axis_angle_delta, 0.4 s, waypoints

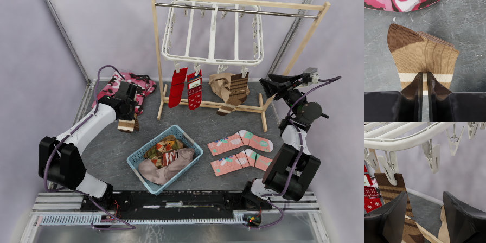R 363 -346 388, 77 53 35, 58 -82 -3, 47. L 344 237 163, 60 15 -79, -1 -98 -19, 5. Camera -193 1 891, 57 -2 -82, -1 -100 2

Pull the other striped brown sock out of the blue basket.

right rotation: -0.75 -0.35 0.57 0.3; gripper: 4.8
left position: -6.4 2.0 -2.6; rotation: 0.12 0.57 0.81 5.8; gripper: 0.0
